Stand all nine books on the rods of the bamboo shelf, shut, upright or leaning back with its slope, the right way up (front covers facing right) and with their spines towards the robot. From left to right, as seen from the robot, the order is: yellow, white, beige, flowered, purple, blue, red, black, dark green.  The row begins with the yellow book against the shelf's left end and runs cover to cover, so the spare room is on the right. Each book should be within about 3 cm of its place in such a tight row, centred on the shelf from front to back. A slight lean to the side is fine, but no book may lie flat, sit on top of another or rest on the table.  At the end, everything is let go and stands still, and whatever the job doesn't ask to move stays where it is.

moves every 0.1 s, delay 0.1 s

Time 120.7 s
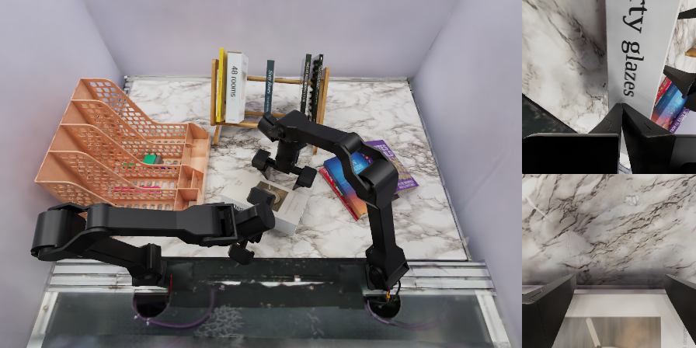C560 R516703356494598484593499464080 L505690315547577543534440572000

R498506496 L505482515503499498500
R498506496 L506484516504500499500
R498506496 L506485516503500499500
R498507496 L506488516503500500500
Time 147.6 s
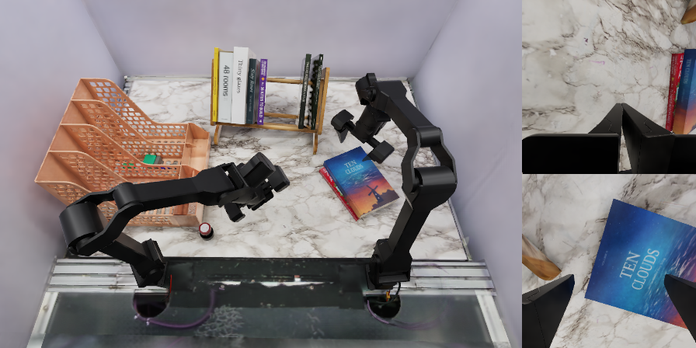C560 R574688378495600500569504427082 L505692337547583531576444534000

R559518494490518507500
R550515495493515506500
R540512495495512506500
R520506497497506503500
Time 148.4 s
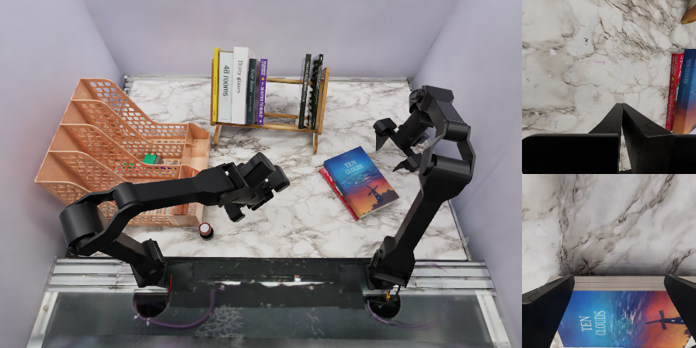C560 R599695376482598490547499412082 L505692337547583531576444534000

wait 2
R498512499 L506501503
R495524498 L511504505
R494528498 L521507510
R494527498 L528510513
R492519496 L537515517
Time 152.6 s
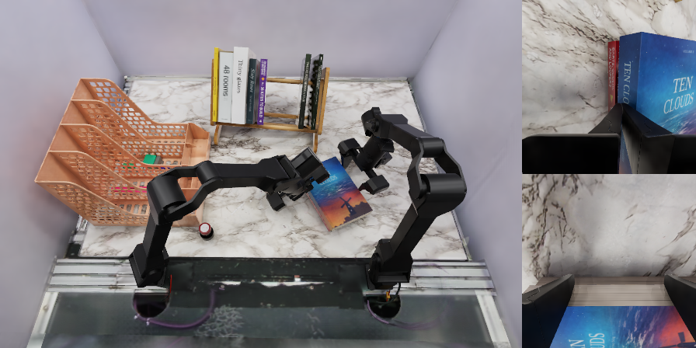C560 R573704363484598491546500411082 L534705350545584531577446534000

R498501499 L506474502502500496500
R498502499 L507475503502500496500
R498503499 L509474504502500495500
R498503498 L510474505502500495500
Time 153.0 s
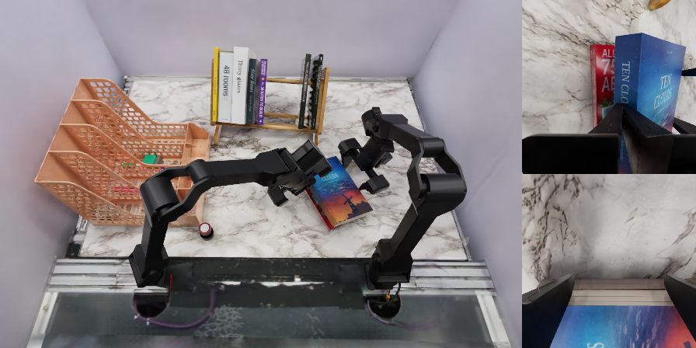C560 R573704364485599492546500411082 L535696351547582532575444534000

R497504498 L511476505502500495500
R496504497 L511478505502500496500
R497504497498500503500 L512481505502500497500
R497504497498500504500 L514482505502500497500
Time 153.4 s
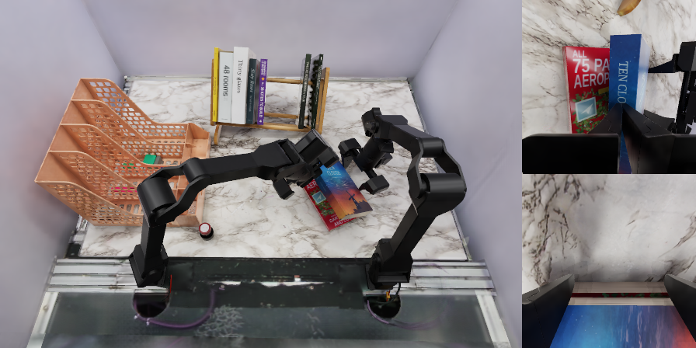C560 R573705364485599492546500411082 L539686353552578535572438532000

R497504498497499505500 L514486506501500497500
R497505498497499505500 L514488506501500497500
R498504499497499506500 L514490507
R499505498496500506500 L514491507501500498500
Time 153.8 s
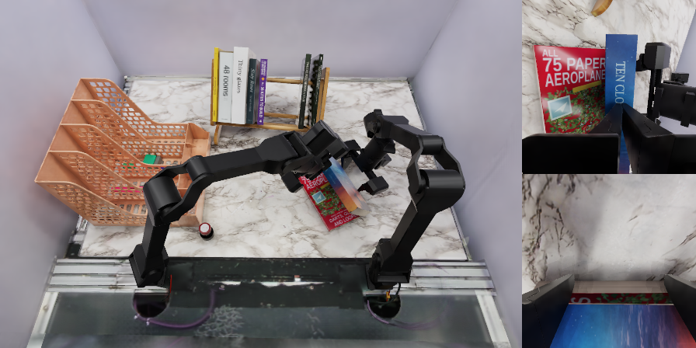C560 R573706364478597489546501411082 L545680355556575536568434531000

R499503498496500506500 L514493506
R499501498496499506500 L514494507501500498500
R499500499497499506500 L516495507501500498500
R500500500497500506500 L517496508501500498500
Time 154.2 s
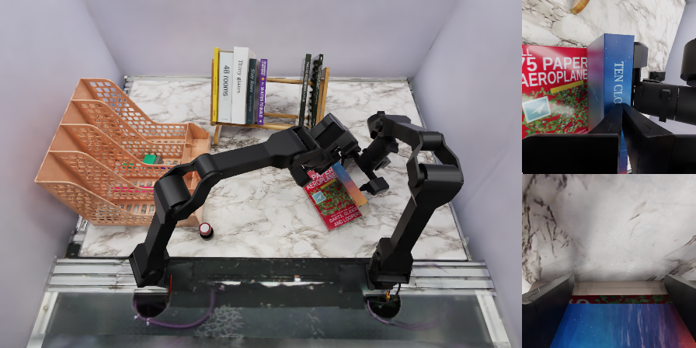C560 R572707363470594484547500412082 L552676358558572537566431530000

R506498501498500503500 L516498508501500498500
R513494503 L515498508
R523486505502498499500 L513500507500500499500
R531480507503495498500 L511500506500500499500
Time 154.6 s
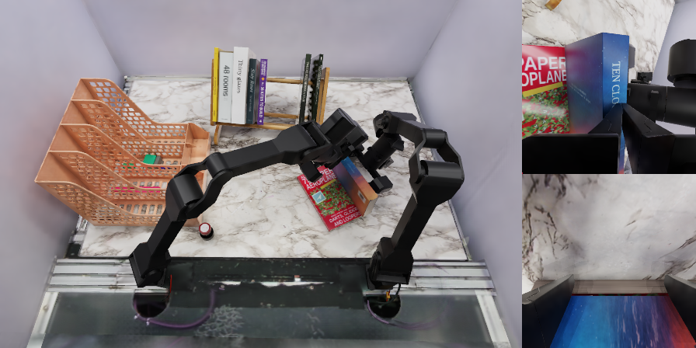C560 R575705363466592482547500412082 L558675361560570538564429529000

R527467506507486496486 L510502505500500499500
R521456505510479494486 L509502504
R515453502512475493482 L506502502498499493500
R513455500512475493490 L502501501497498486500
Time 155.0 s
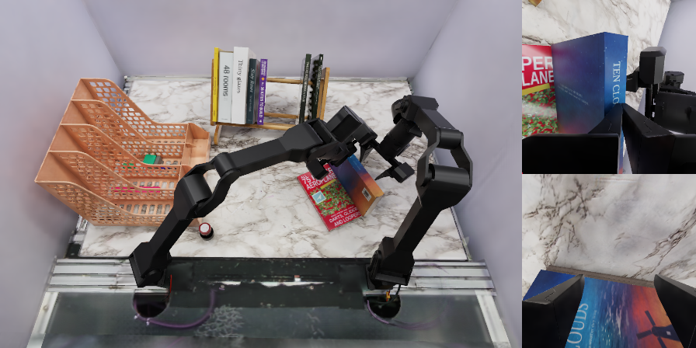C560 R584691365474595485565506424062 L562675363562568539562427529000

R509460496511474492493 L500504501494498479500
R506463494511474492507 L499502500492498475500
R501468491511474492500 L499502500490499474500
R498470489511474492500 L500503499490500474500
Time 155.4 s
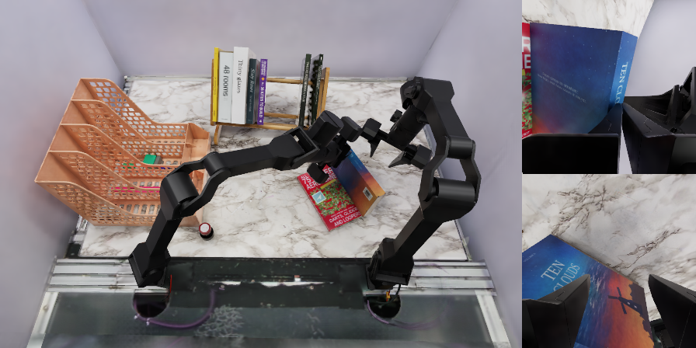C560 R587676362487599493588508454053 L564675363579550536537415537000

R494474486511473493500 L499503499491502477500
R490477485511473494500 L499504499492503480500
R484483485510472494500 L499503499493503483500
R481488485510472494500 L500504499494503485500
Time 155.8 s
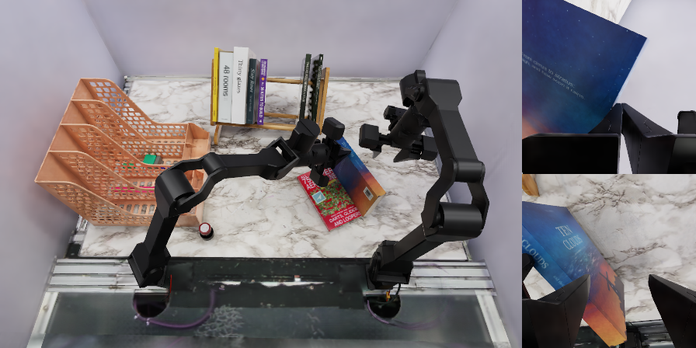C560 R585667356495600503599505486053 L565675363591529530512412546000

R478496485510472494500 L500504499496502492500
R476501485510472494500 L500504499
R477508487508473493500 L500502499
R481512489507476493500 L500503499
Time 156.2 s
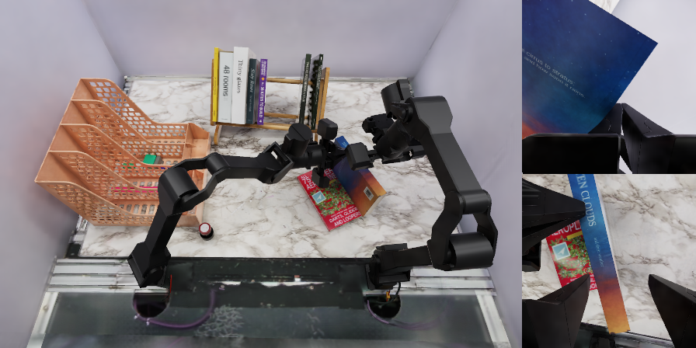C560 R575665348499598517595496530053 L566675362595517527501414551000

R490509495504487496500 L500503499
R498503499501496498500 L500504499
L500503499
L500503499
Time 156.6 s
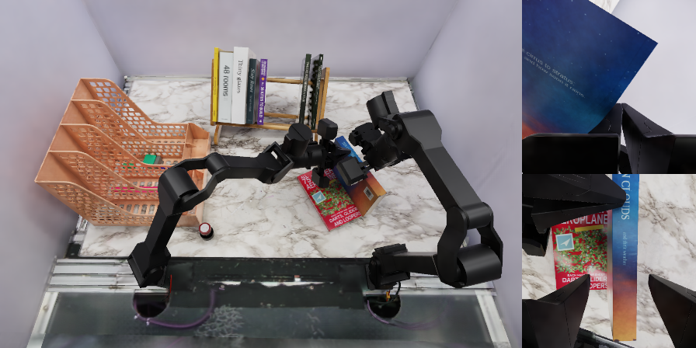C560 R572668346500598522588490546053 L566675362595517527501414551000

L500502499
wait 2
R502506503496501496500
R504513506492502491500
R504517505490501492500
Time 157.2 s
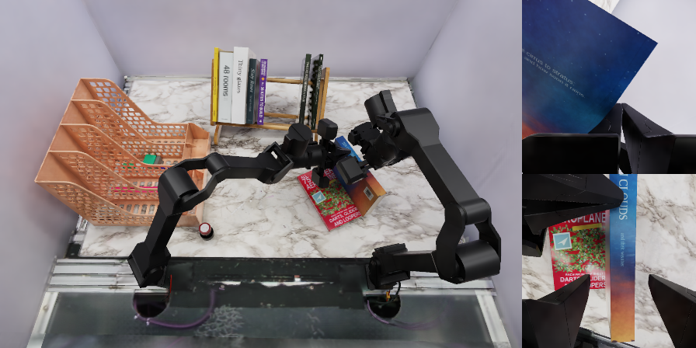C560 R572668347502598520588489545053 L566675362595517527501414551000

R502518502490500495500
R502518501491500498500
R502519500491500498500
R502511500494500499460
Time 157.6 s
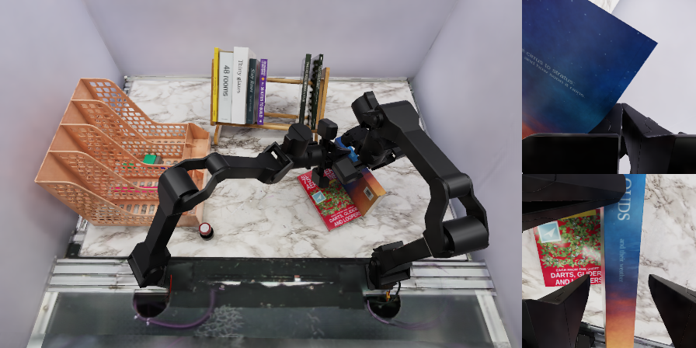C560 R573675348511599506588487546053 L566675362595517527501414551000

R500503500498500500460
R500499500500500500461
R500500500500500500476
R500500500500500500477
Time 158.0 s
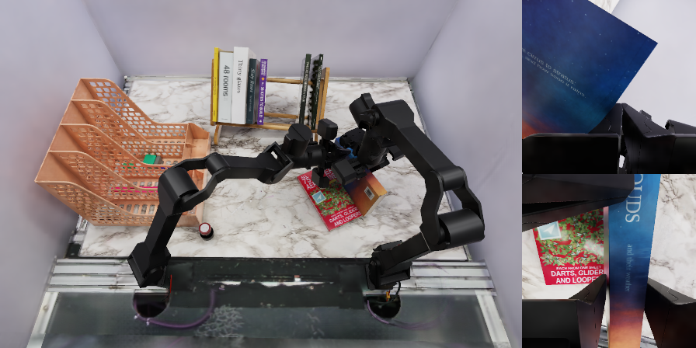C560 R573678348511599501588490547023 L566675362595517527501414551000

R501499501501500500477
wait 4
L495495502
L489490503500499500500
L475496500501498504500
L463503497502497509500
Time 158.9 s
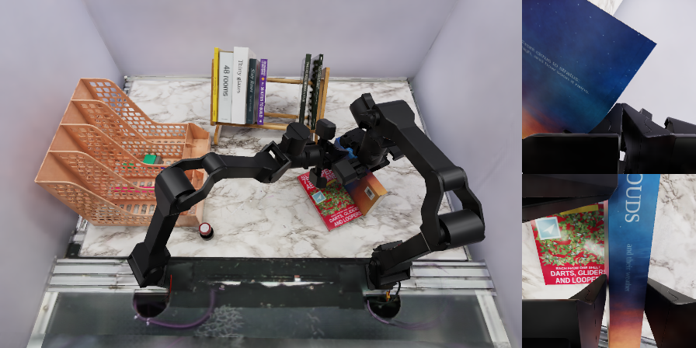C560 R573678348511599501588490547023 L564675362595519526503415552000

R498493500 L461518489503501519500
R497485500501501501490 L464531483504504527500
R489470503508506502490 L466539480505507531500
R481461505514510504490 L466541480505507531500
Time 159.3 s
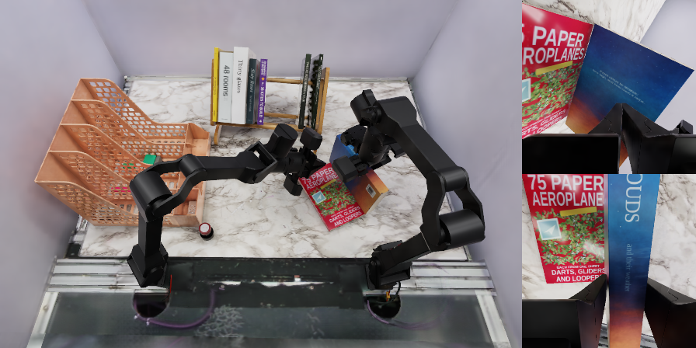C560 R573673349511599503588489545023 L546686357585547524531418549000

R472454510520512506490 L468543483505507530500
R469453512523513507490 L471546485504508530500
R465455516523512509490 L480538490503507524500
R463458519521511511490 L487528495503505517500
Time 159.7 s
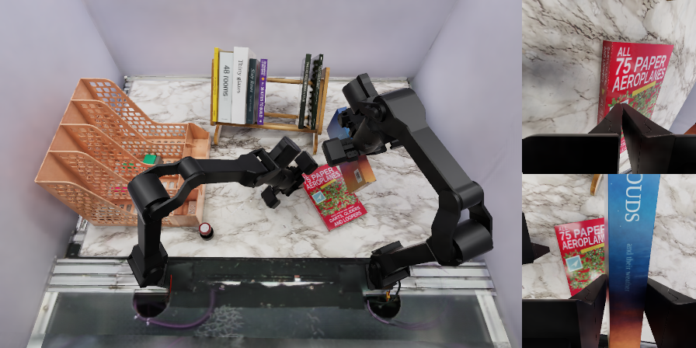C560 R561657353507596529595485526023 L531703350560577519568438539000

R465467520517508510490 L496511500503502507500
R468476519513506508490 L501500502
R482489511507503504490 L503494503
R494497503 L502494503
